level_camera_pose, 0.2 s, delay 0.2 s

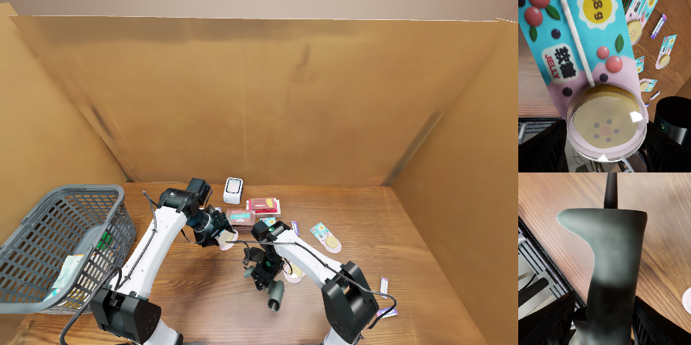R 24 790 240, -19 94 -28, 59 34 73, 49. L -110 641 336, 49 87 3, 75 -44 49, 64. Camera 913, 1 71 71, 100 -1 0
R506697310481594472559534573049 L473660334549587503575456549064

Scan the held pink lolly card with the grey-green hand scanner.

R505705305499600497494503600042 L493683355517598513598483503058
